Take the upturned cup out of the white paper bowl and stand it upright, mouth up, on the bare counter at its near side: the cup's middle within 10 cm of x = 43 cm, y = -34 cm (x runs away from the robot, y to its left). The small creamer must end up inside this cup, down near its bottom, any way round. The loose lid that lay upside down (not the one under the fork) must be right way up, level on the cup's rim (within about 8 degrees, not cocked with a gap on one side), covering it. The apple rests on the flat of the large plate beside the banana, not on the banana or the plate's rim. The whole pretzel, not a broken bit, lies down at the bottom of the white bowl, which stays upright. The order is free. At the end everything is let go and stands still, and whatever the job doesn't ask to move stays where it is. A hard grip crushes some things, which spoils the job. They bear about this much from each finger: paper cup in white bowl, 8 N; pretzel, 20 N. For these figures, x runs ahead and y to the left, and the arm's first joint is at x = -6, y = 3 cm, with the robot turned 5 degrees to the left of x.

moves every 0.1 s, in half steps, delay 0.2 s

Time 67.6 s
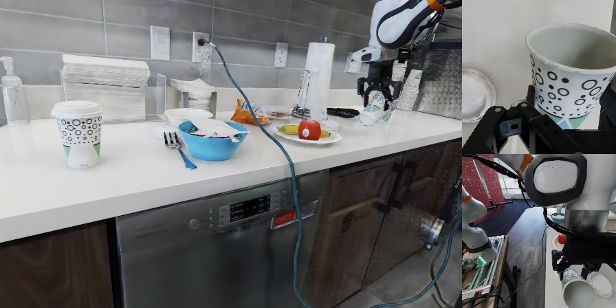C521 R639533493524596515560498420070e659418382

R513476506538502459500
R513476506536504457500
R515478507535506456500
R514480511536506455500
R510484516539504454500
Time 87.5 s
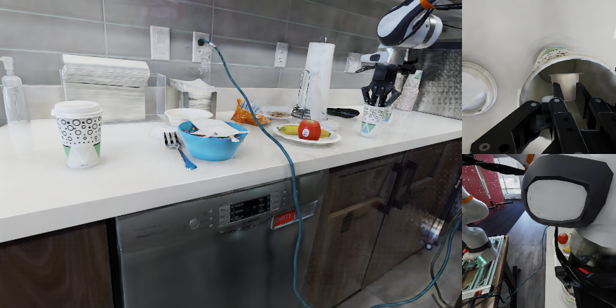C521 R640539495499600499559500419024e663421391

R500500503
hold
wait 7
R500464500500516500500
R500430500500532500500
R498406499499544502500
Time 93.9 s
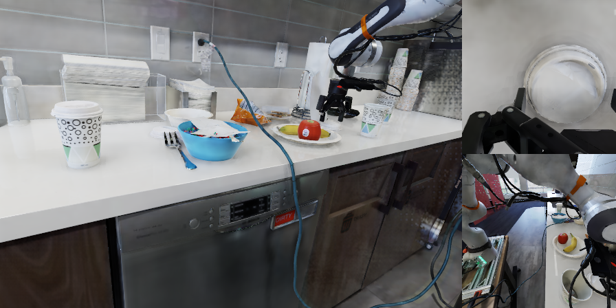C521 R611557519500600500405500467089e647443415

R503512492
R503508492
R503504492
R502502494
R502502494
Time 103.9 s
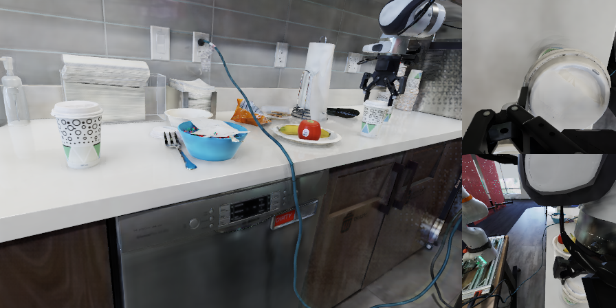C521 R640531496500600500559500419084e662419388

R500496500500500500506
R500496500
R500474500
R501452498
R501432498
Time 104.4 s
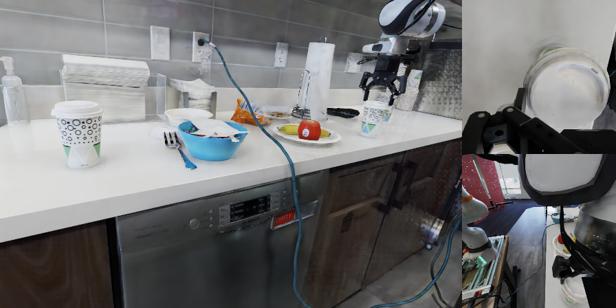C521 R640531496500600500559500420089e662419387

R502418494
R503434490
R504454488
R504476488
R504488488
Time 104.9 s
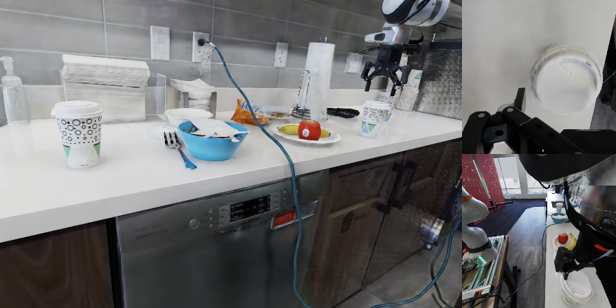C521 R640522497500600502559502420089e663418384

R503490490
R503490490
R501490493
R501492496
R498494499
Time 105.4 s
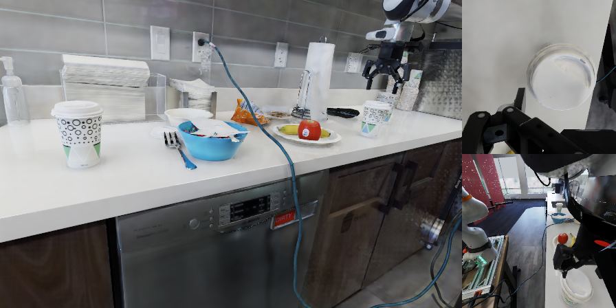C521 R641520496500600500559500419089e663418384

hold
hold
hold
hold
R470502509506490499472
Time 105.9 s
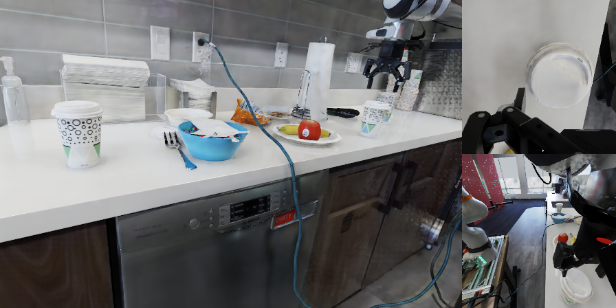C521 R641519496500600500559499419089e663418384

R441504520511478496472
R429504525514472496475
R419508538519466492484
R417512547522464492493
R426516548521466493500
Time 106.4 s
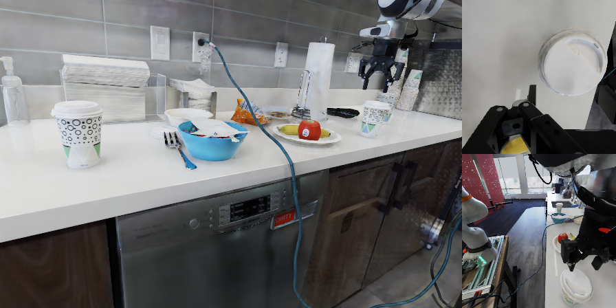C521 R633518496501600502566501425065e661418384

R422516553521464493500
R418516555522462492500
R422514553519464492500
R418516552519464492500
R413518556521462493500
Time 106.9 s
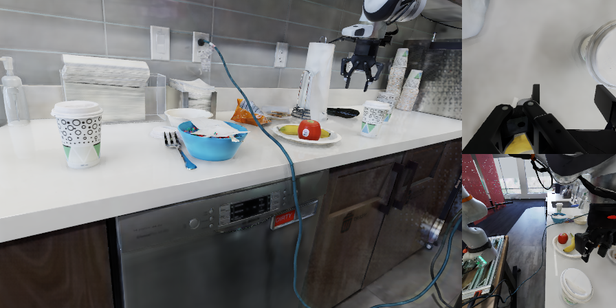C521 R618519502504599514580505440061e658419386

R418518555521464493500
R415524555519464495500
R413528559519464495500
R409530560519464495500
R408536562519464495500
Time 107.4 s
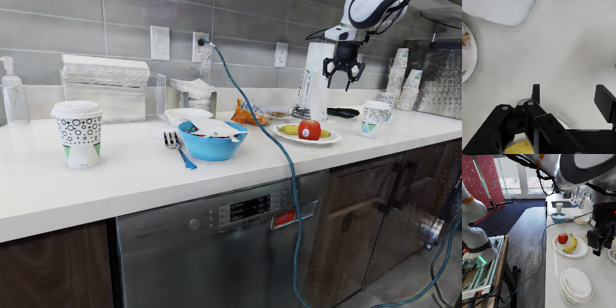C521 R604521508504597525591506459061e653422390

R406542564519466495500
R407546566518466496500
R427540557514474498500
R428544558512474497500
R429546561514474498500
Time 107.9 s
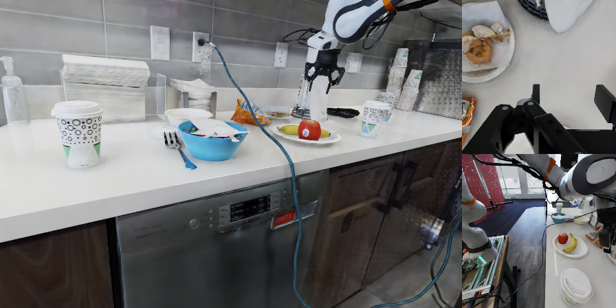C521 R589526515503594534597505478061e648427398

R419552566515472497500
R432546556513478500500
R431550558513478500500
R432552561514476498500
R428554565514474498500
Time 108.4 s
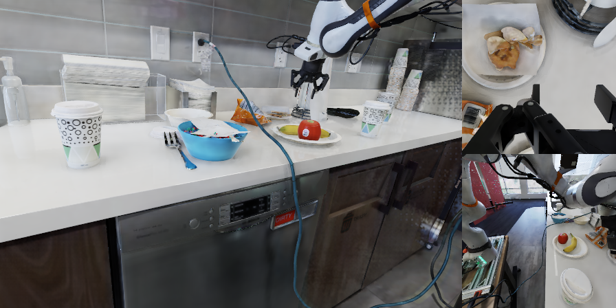C521 R578533522500592540600503491061e643435405

R437548557513478500500
R441546552513480500500
R447540550513482500500
R451536546510484500500
R455532541510486500500
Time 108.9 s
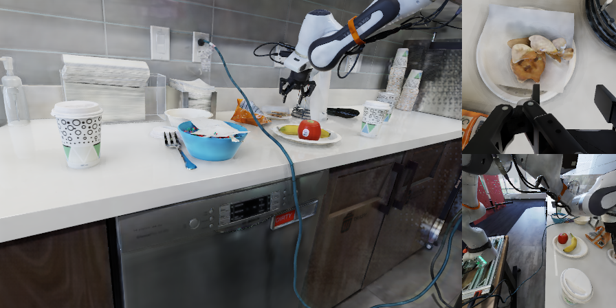C521 R568541530498590544600501503061e638445412

R460528537509488502500
R465524534509488502500
R471522530509488502500
R472520529509490502500
R473520527509490502500
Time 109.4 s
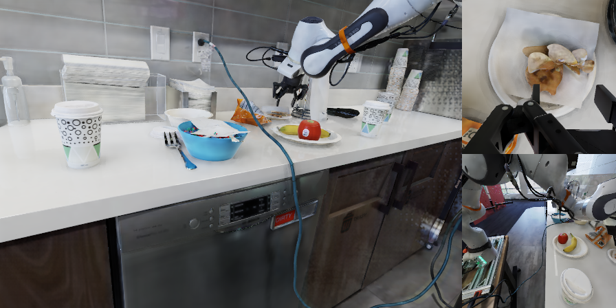C521 R564544533496589546600500508061e635450415

R473520524509490502500
R477518523506492502500
R481516518506492502500
R485514516505494504500
R489512514505494504500
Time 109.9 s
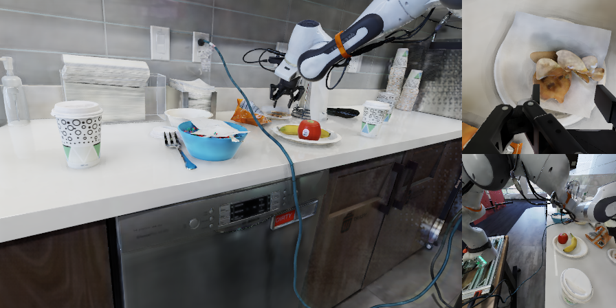C521 R561546535496588548599499511061e633453416

R489510514505494504500
R487510513505494504500
R491510511503496502500
R495508509
R498504506
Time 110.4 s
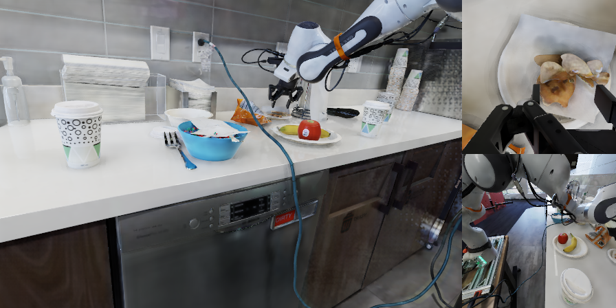C521 R559547536494587549599500513061e633455417

hold
hold
R500498497
R501498496
R499500494
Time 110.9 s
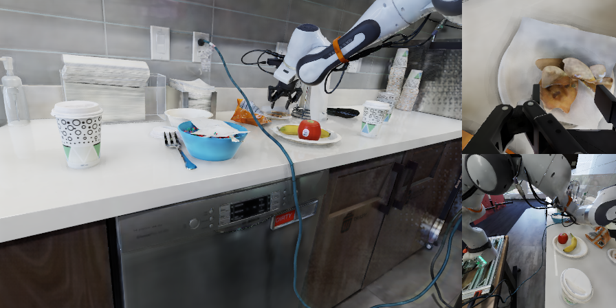C521 R559548538493587549599500513061e633456418

R499500494
R501500496
R501500496
R502500497
R502500497
R502500497
R502500497
R502500497
R502500497
R502500497
R502500497
R502500497
R499506502
R495512506
R492520507500502500500
R490526510
R490522510
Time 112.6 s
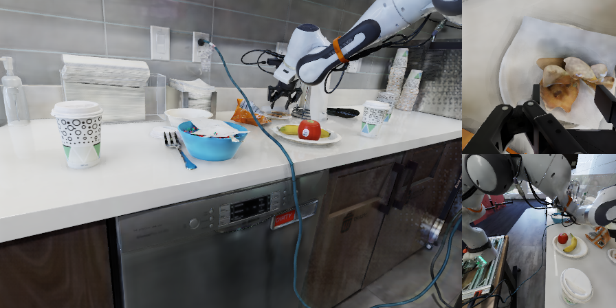C521 R559548537493587549599500514061e633456418

R490520513
R489516514
R488516516
R488516516
R488516516
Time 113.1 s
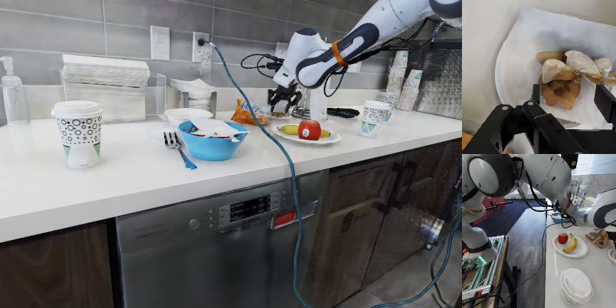C521 R560552537494588548599500514061e633458418

R488516516
R486512517506502502500
R486508517506502502500
R486504517505504504500
R486502517505504504500
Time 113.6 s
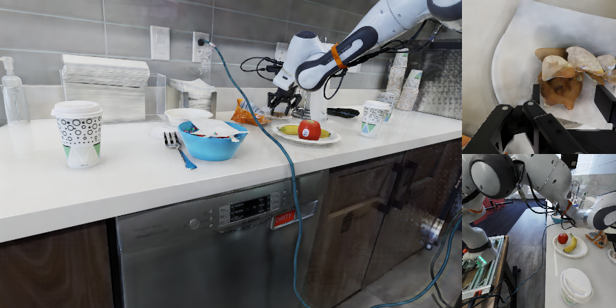C521 R560554536494588547599499514061e633459419

R485500516505504504500
R485502516505504504500
R486502514505504504488
R491504511503502502488
R497502508503502500490
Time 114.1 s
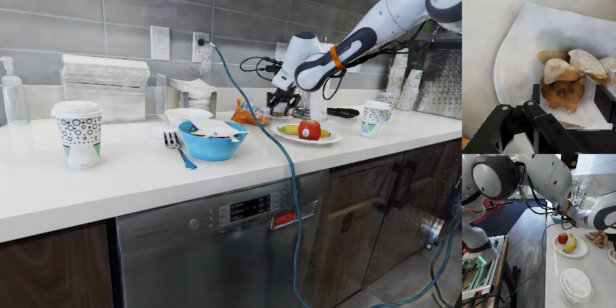C521 R558554538494587548599500513059e632460419

R501500506
hold
hold
hold
hold
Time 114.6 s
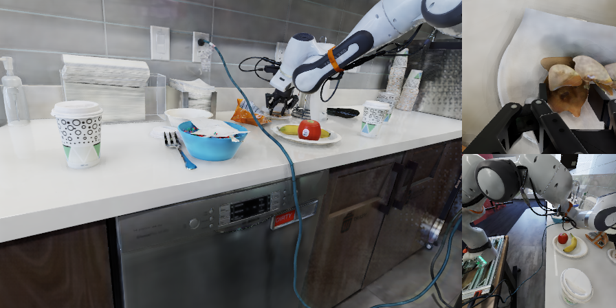C521 R558555539494587550599500512049e631462419

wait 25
R500494487
R501490480
R501482470
R497472465
R494454462
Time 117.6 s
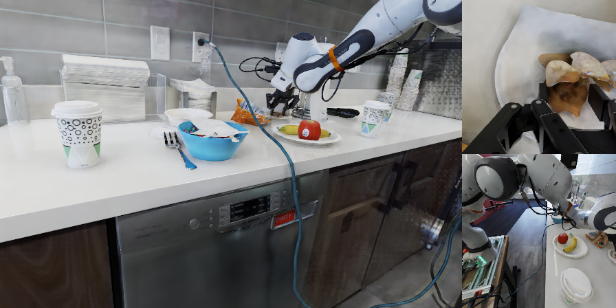C521 R559555537495587549599499512049e631460419

R493438461
R494450472
R495468481
R497488488
R498500493
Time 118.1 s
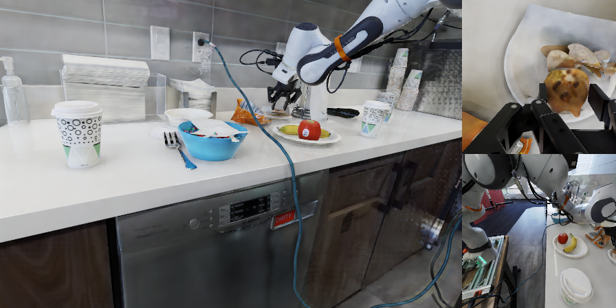C521 R558547532495587550599499512049e632453415

R495502496
R493498499
R493496502
R493496502
R493496502
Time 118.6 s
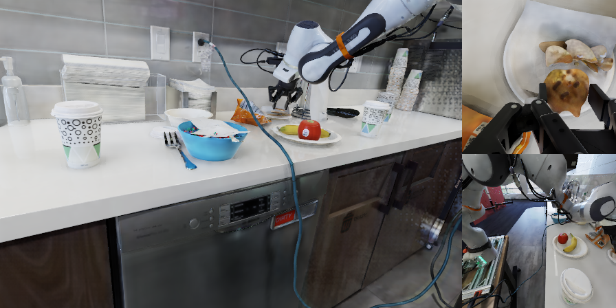C521 R559546531495587549599499512049e633451414

R493498502
R495498503
R498500503
R498500503
R498500503
R498500503
R498500503
R498500503
R498500503
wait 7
R497460485
R493418467
R480388438499496502500
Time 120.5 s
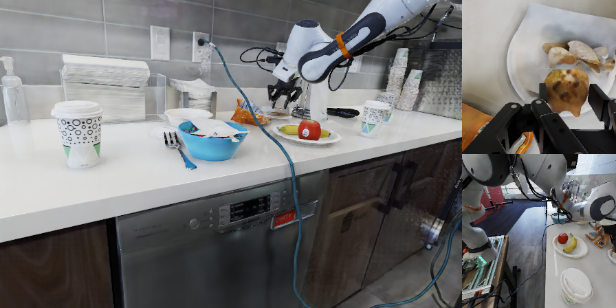C521 R558545531494587550599500512049e633450413

R474374410498492499500
R473398392495490496500
R477426387493488492500
R477448390493486492500
R493474415493490492500
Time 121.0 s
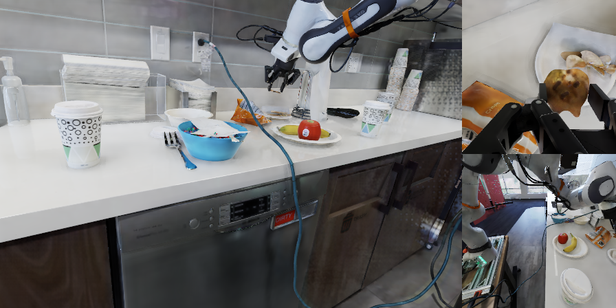C521 R549526524489584552599503516049e634442407

R494476421493490492500
R491474421493488492500
R483466412495486491500
R490472426496488492500
R488468422496488492500
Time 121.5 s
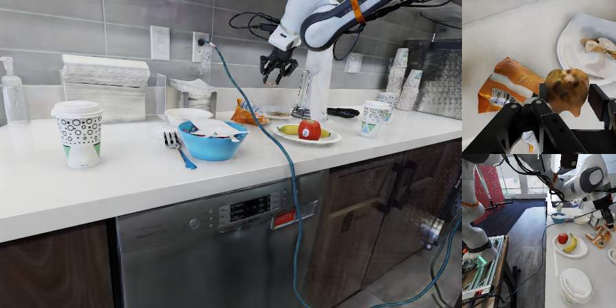C521 R542519511485585551597503523049e635435401

R488466419496488492500
R480462413496486492500
R492470427495490491500
R487472426495488491500
R483472425496488492500
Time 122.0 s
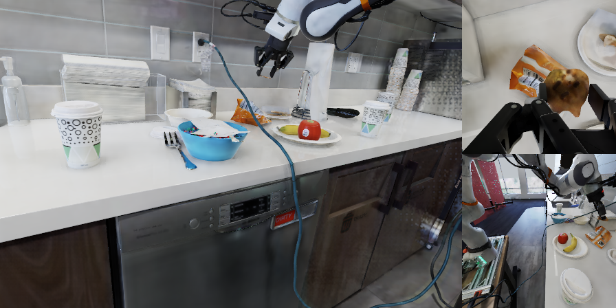C521 R533511499481584551595503531049e636431395

R473470418496486492500
R485478432496488492500
R478480431496488492500
R471482434496488492500
R460482428497488490500
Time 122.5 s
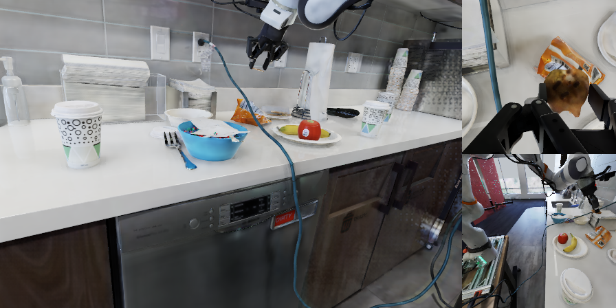C521 R526506490477584549593503537049e636429391

R470486441497490490500
R461488446497490490500
R453490453498490493500
R439492452498488493500
R452498464498490493500
